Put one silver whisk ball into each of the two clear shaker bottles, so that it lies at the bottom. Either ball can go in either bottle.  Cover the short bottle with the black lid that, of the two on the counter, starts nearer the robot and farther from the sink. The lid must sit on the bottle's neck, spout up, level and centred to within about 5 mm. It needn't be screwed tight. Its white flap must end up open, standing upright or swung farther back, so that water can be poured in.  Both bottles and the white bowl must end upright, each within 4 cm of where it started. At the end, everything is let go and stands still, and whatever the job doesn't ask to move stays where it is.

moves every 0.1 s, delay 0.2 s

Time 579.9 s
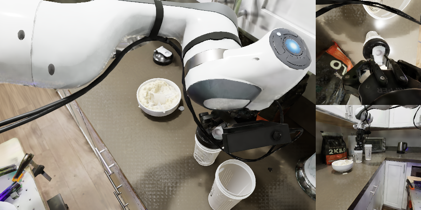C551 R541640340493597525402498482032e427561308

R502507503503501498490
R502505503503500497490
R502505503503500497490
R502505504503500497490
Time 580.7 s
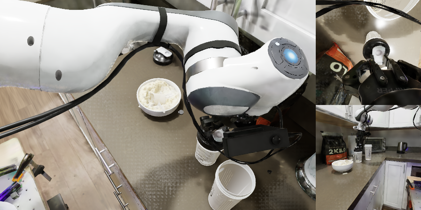C551 R542643340494596526402499482032e428562308

R497504501
R497504501
R498504501
R498504501
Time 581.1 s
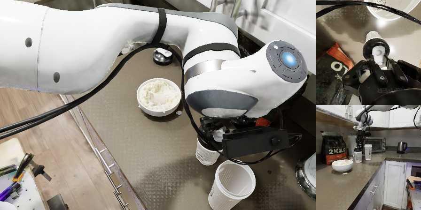C551 R542643340495596528402500482032e427561308

R498504501
R498504501
R498504501
R498500500496500500490
R498497498493500499490
R497495497488500498490
R496494496483500496490
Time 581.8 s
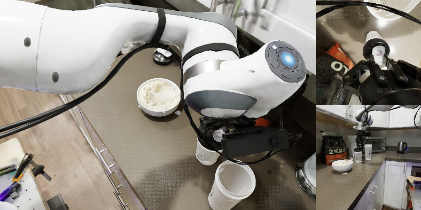C551 R542643340496596527402501482032e427561308

R496494496483495496490
R497494495485489496490
R498495493489483497490
R500495491491479497490
